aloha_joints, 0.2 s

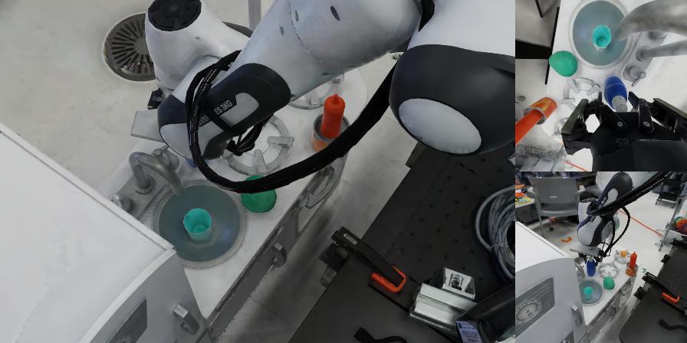R joints 8 76 -2 -74 2 150 69, 677 78 78, 0 0 -100, 90 44 0, 63. Camera 277 413 1077, 25 -31 -92, -78 -62 0
[0.142, 1.325, -0.038, -1.287, 0.043, 2.610, 1.212, 0.72]

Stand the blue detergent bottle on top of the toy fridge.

[0.135, 1.346, -0.031, -1.253, 0.041, 2.591, 1.200, 0.25]
